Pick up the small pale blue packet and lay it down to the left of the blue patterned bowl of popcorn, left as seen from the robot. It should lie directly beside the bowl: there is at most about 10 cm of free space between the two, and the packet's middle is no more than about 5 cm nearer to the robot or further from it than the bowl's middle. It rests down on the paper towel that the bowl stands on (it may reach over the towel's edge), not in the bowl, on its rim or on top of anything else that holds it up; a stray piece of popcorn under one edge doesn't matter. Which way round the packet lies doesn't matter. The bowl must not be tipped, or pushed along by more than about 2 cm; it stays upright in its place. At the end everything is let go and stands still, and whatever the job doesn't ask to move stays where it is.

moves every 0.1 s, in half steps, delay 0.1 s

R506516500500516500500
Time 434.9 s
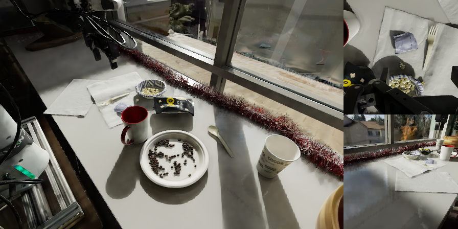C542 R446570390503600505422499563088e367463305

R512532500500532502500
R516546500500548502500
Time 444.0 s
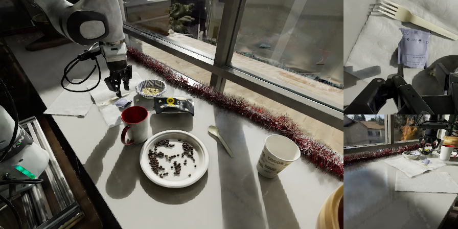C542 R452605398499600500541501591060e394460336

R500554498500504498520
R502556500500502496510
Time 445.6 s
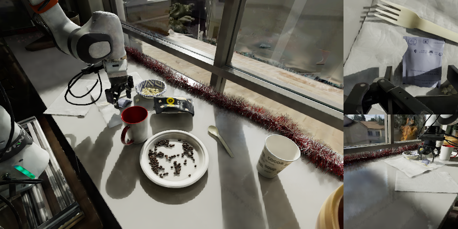C542 R451618398499600499544501590080e406464342

R508510502
R504510502
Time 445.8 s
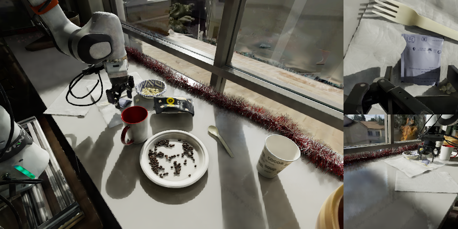C542 R452619398500600499544501590080e406464342

R500506502
R498502504
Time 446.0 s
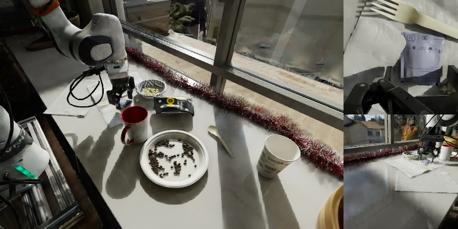C542 R452620397500600500544500590080e407464343

R498498504
R498496504
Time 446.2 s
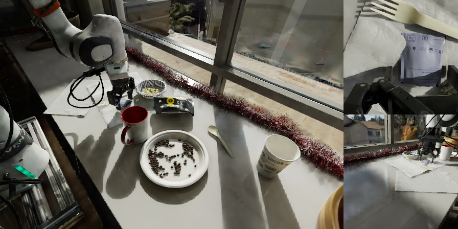C542 R452620398500600500543500590080e408464343

R498496502
hold
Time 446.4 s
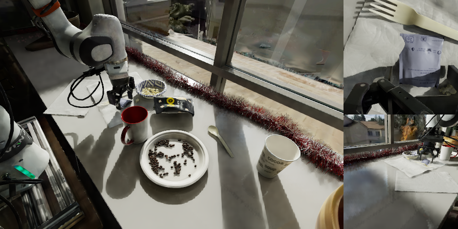C542 R452620398500600500543500590080e408464343

hold
hold
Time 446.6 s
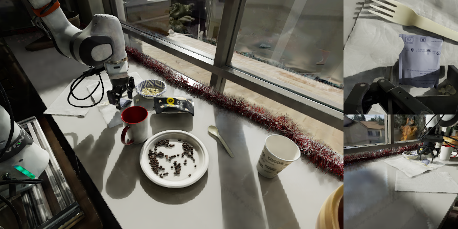C542 R452620398500600500543500590080e408464343

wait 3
R500498498500502500460
R500498498500502500460
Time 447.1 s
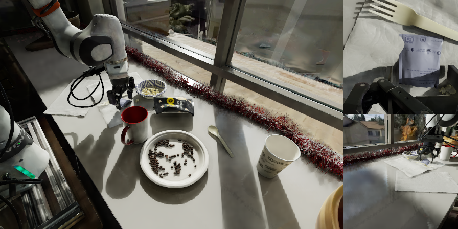C542 R452620398500600500543500590078e408464343

R500498498500502500462
R498498498500500500472
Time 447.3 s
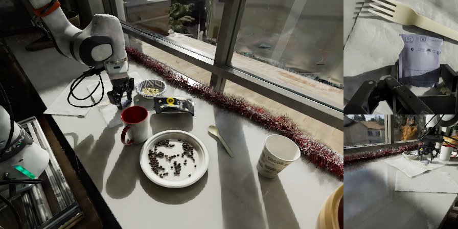C542 R452620398500600500544500590056e408464343

R498498498500500500482
R498498498498500500482
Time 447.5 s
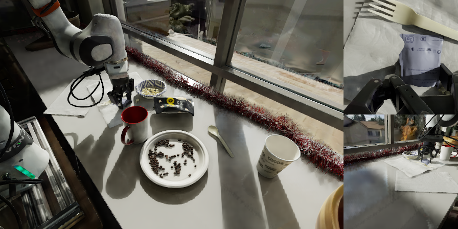C542 R452620398500600500544500590056e408464343

R498498498498500500482
hold
hold
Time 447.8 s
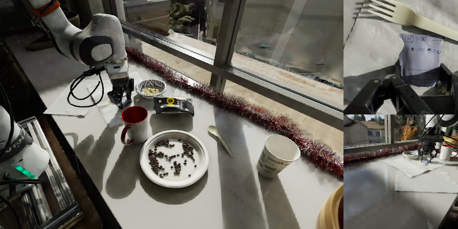C542 R452620398500600500544500590056e408464343

R500500496
R500500496
R500482496
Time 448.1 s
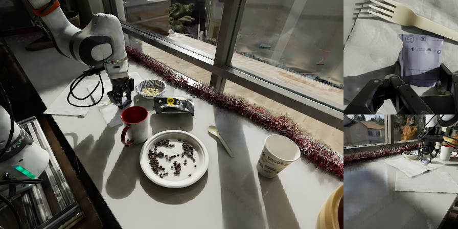C542 R452620398500600500544500590056e407464343

R502464496
R502436506
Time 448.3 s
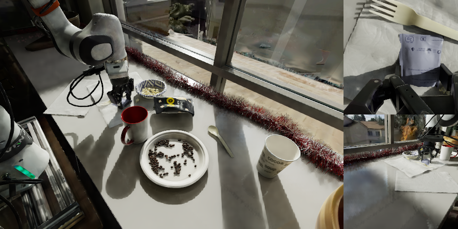C542 R452619398500600499544501590056e407464343

R500416516
R496412536
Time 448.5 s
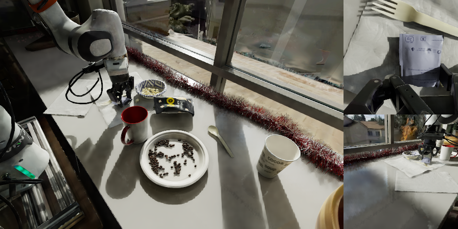C542 R453614398501600498545501589056e402462340

R495416550
R493444542
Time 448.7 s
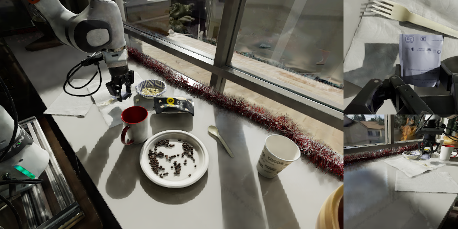C542 R453607400502600498545501589056e397461338

R492472528504496504490
R494494516504498506490
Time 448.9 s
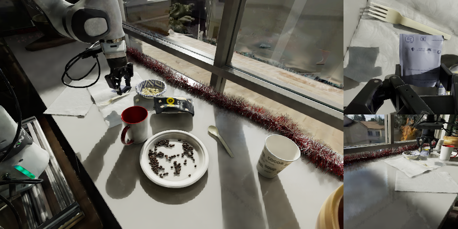C542 R453603403503600498545500589056e394460337

R494506510502498506490
R494508510502496506490
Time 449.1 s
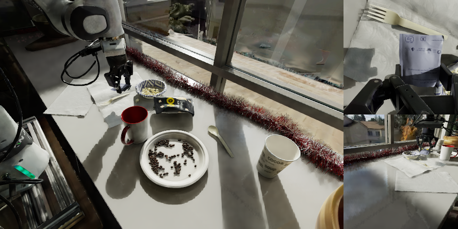C542 R453603403503600498545500589056e393460336

R496506510502496506490
R496506510
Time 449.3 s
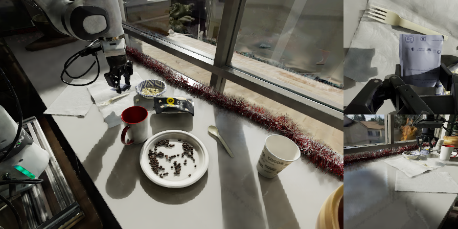C542 R452603403502600499545500589056e393460336

R500506508
R504506506
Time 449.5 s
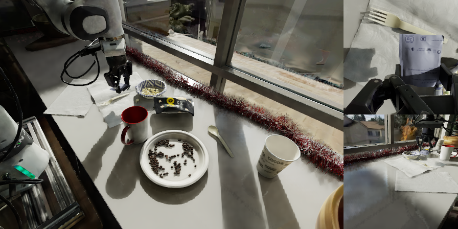C542 R451603404501600499544500590056e394460337

R504504502
R504504500
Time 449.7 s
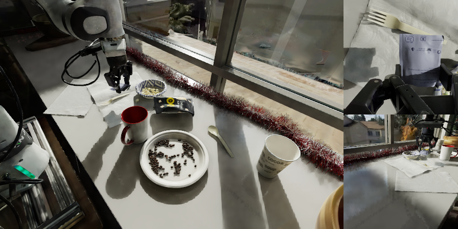C542 R452603404500600499544500590056e394460337

hold
hold
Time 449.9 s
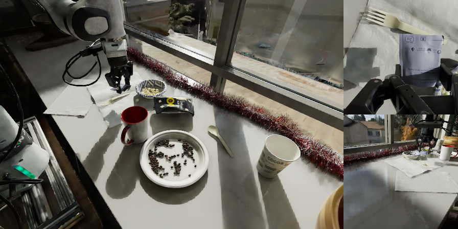C542 R452604404500600499544501590056e395461337

hold
hold
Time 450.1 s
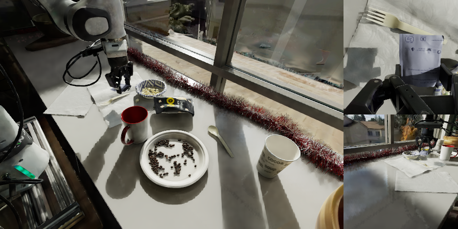C542 R452604404500600499544501590056e395461337

hold
R500492526
R503488554
R503486580
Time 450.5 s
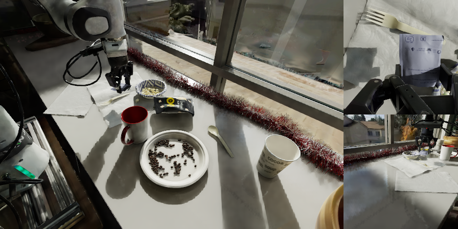C542 R452603405500600500543500590056e395461338

R503488594
R503494584
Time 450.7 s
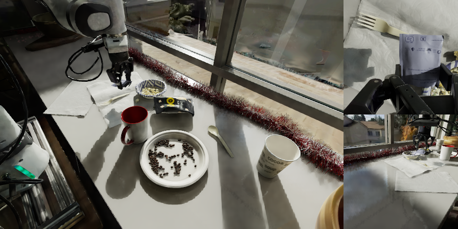C542 R452601411500600501543500590056e396461339

R503502586
R505506588
